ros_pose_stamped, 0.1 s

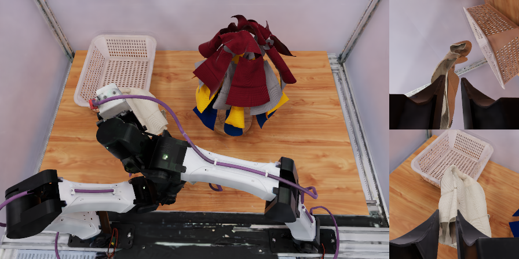R 237 205 341, 88 44 -18, 47 -87 14, 19. L 254 111 186, 98 -8 -20, -14 45 -88, 21. Camera -161 -6 962, 50 3 -87, 3 -100 -2
right_pose: {position: {x: 0.2371, y: 0.2053, z: 0.3413}, orientation: {x: -0.734, y: -0.231, z: -0.631, w: 0.104}}
right_gripper: {position: 0.0192}
left_pose: {position: {x: 0.2543, y: 0.1107, z: 0.1860}, orientation: {x: -0.384, y: 0.673, z: -0.358, w: 0.522}}
left_gripper: {position: 0.0211}

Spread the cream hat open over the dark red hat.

right_pose: {position: {x: 0.2372, y: 0.2052, z: 0.3413}, orientation: {x: -0.734, y: -0.231, z: -0.631, w: 0.104}}
right_gripper: {position: 0.0004}
left_pose: {position: {x: 0.2504, y: 0.1128, z: 0.1769}, orientation: {x: -0.388, y: 0.668, z: -0.357, w: 0.525}}
left_gripper: {position: 0.0217}
